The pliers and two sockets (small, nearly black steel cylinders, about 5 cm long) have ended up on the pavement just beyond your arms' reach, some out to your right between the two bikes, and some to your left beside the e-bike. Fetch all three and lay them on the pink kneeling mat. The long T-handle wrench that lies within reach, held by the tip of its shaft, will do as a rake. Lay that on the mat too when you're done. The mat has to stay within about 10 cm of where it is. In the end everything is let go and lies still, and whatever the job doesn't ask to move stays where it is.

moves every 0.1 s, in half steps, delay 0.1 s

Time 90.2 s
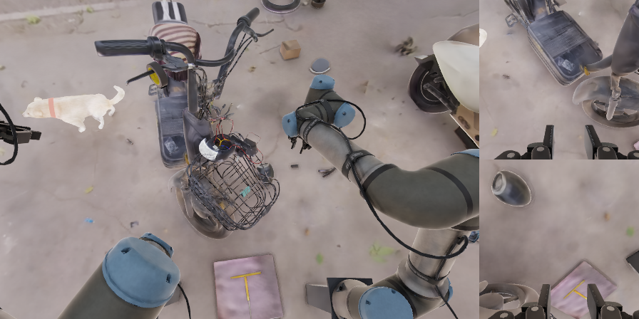C564 R561734384491595471576488436037 L366632341518589542592500461031

R527746653513544483500
R537756632515544485500
R545758610515544487500
R551756587515544489500
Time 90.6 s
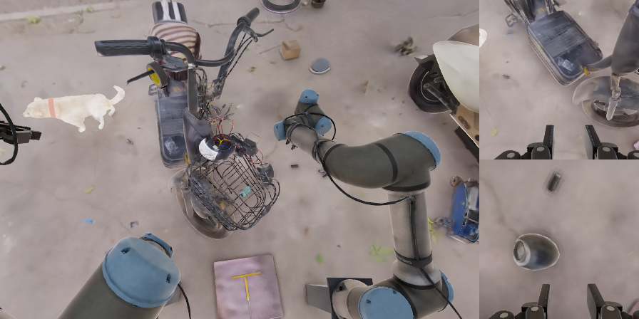C564 R566779411494598482554488417037 L366632341518589542592500461031

R555746563513542489500
R559732539513540491500
R558714521513536491500
R556690507513532493500
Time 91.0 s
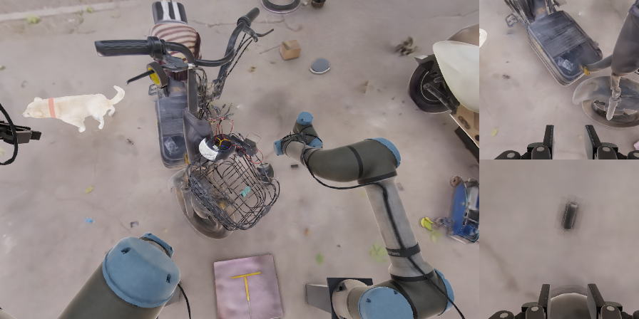C564 R576823422497600492530494405037 L366632341518589542592500461031

R549662496510528495500
R541630491506522497500
R533596491504516496500
R521556494504510498500
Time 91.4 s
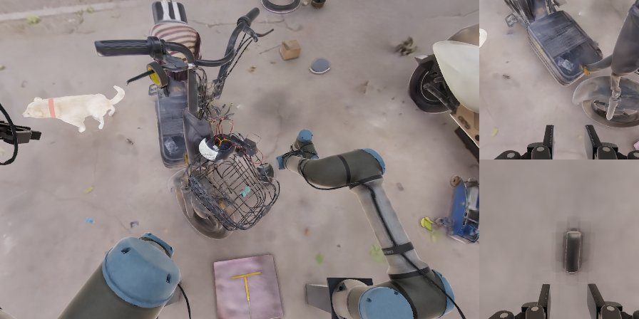C564 R584851422500600499513499401037 L366632341518589542592500461031

R510524495
R502506498
R500504496
hold
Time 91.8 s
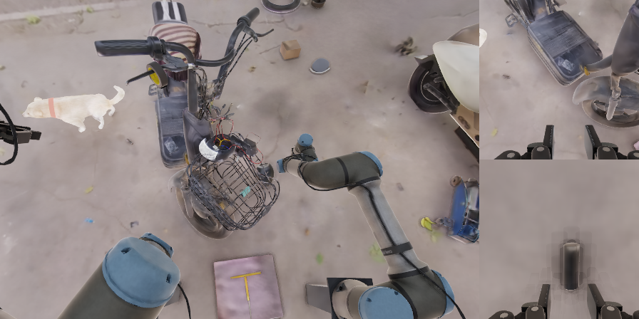C564 R586856421500600500510500400037 L366632341518589542592500461031

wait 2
L502500500
L510502501500498498500
L522506502498496496500
L534510503499494492500
L546514506497492490500
L558518505495490488500
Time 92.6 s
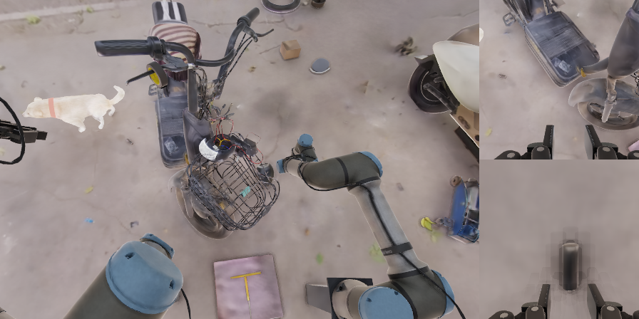C564 R586856421500600500510500400037 L370633341520589541593497463031

L570522504493488487500
L576524501493486485500
L584528499491484483500
L593530498490484481500
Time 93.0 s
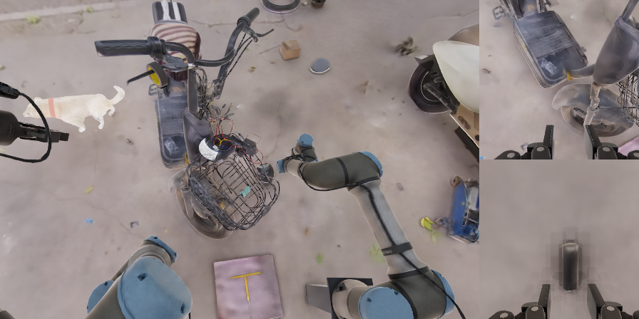C564 R586856421500600500510500400037 L383637342524589539595487471031

L601534493488482481500
L606536487488482481500
L612538480486480481500
L615540476482478480500
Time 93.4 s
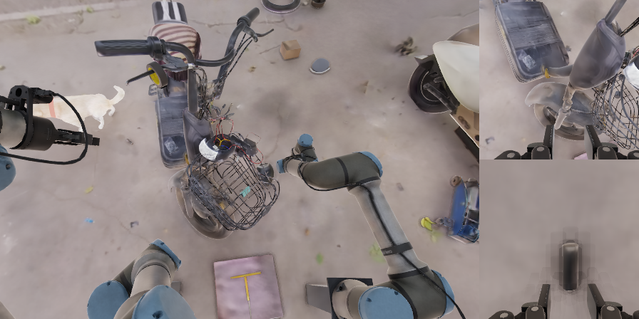C564 R586856421500600500510500400037 L401643340531588536595474483031

L617544468480476480500
L616548460478476480500
L617550452478476480500
L617550446476476480500
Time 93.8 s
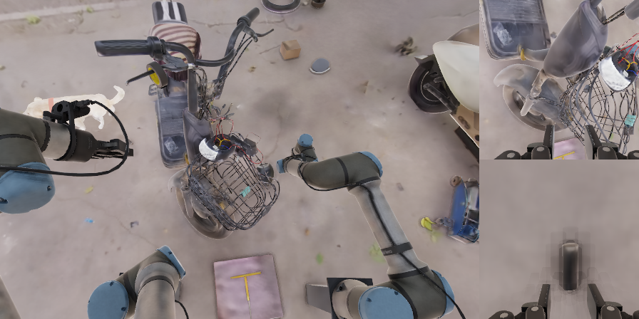C564 R586856421500600500510500400037 L422651334537588529592461502031

L614552440473476482500
L610554431473476484500
L607556425471474485500
L601556418471474487500
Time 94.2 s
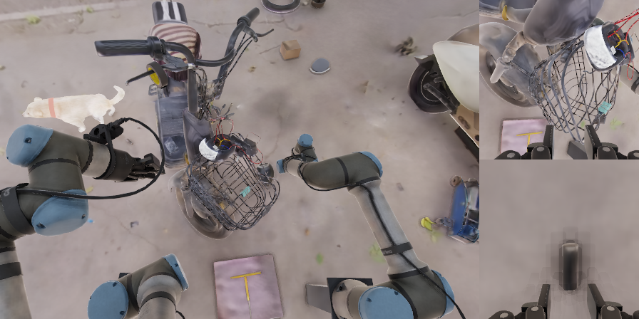C564 R586856421500600500510500400037 L443661323543588521585453523031

L594558416469474487500
L588558411469476489500
L582558407467476491500
L575558404466476493500
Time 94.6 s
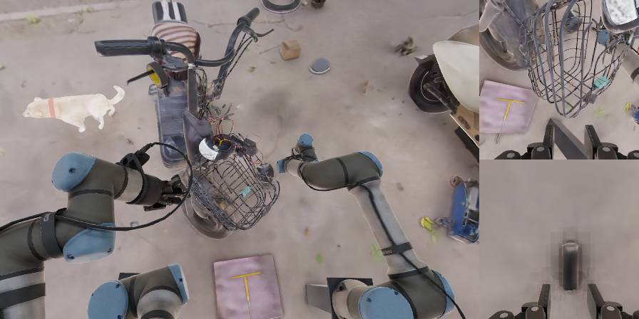C564 R586856421500600500510500400037 L460672307547587511576453546031

L567558401468476495500
L559558403468476497500
L551556402470478499500
L544556403470478501500
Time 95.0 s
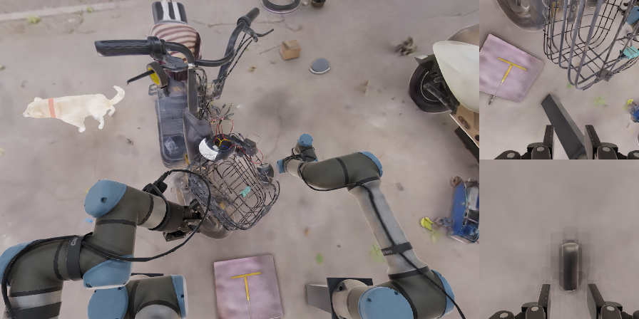C564 R586856421500600500510500400037 L472682289549587500566463565031

L538552407472480502500
L532550410472480504500
L523548416474482504500
L519546419475484506500
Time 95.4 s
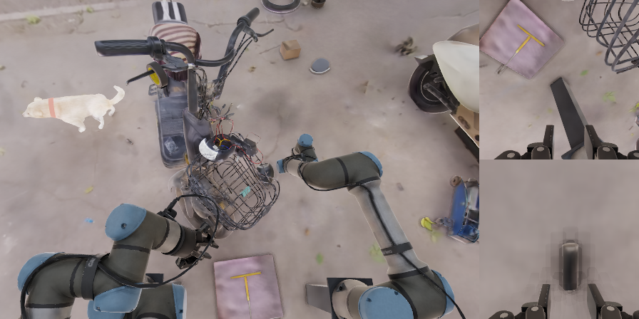C564 R586856421500600500510500400037 L479692272548587490557477579031

L514542427480486504500
L512538431482486504500
L507534440484488505500
L507530446483488507500
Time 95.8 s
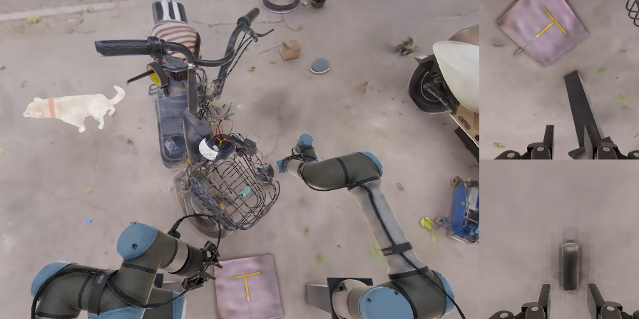C564 R586856421500600500510500400037 L482699259547587483550490586031

L504526456486492505500
L503520464490492503500
L500514476494496501500
L501508484
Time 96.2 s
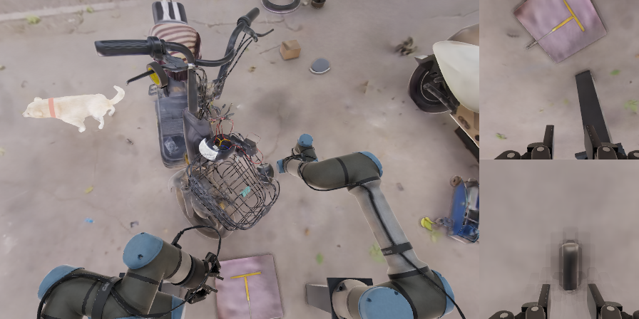C564 R586856421500600500510500400037 L482704251545586478545499589031

L501504494
hold
hold
hold
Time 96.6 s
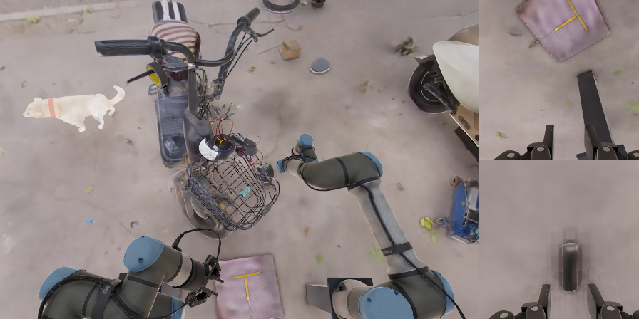C564 R586856421500600500510500400037 L482704250545586478545499589031

hold
L500500500498500502500
L500500502
L502498504500504504500
L503496508501508506500
L507494511499512510500
L511496513499512512500
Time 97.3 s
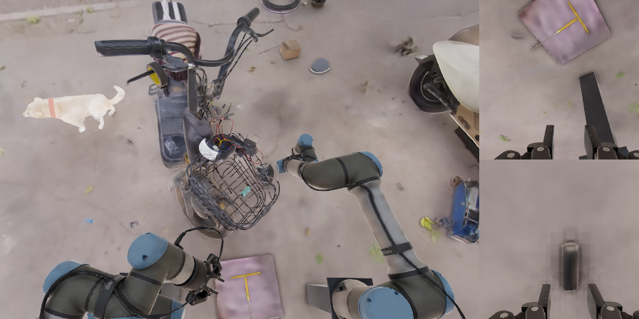C564 R586856421500600500510500400037 L483704251542588476548501588031

L517500517499516512500
L524506520501518514500
L532512523501520516500
L542520524502520518500
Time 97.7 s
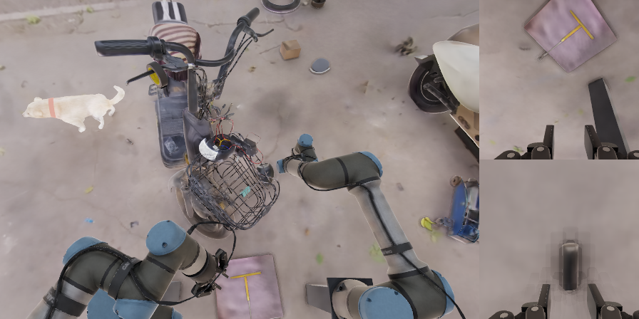C564 R586856421500600500510500400037 L486704254532591473556505583031

L552530523504522518500
L565542520506524519500
L577556515506524519500
L588572506508524519500
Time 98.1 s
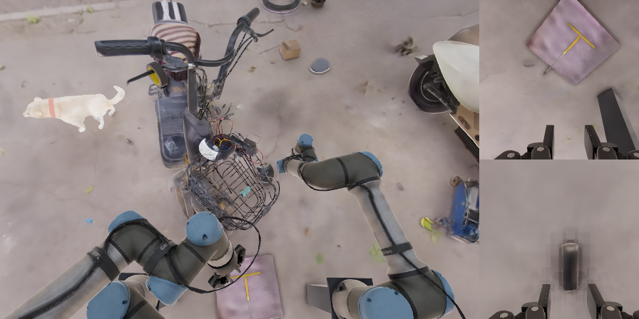C564 R586856421500600500510500400037 L496710258518594472566510574031

L597588494511526517500
L602602481513528517500
L605620465515528515500
L607636447517526515500
